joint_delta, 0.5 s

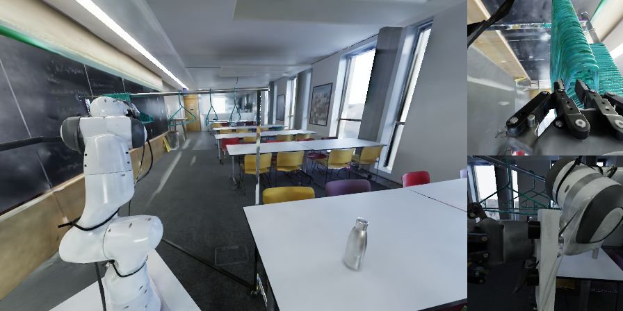R joints 50 15 27 -84 144 167 -57, 788 -236 641, 99 -10 7, -8 -5 100, 24. Camera -514 35 732, 65 -70 -28, -74 -67 -3

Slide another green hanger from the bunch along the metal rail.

R510519499529506513486499
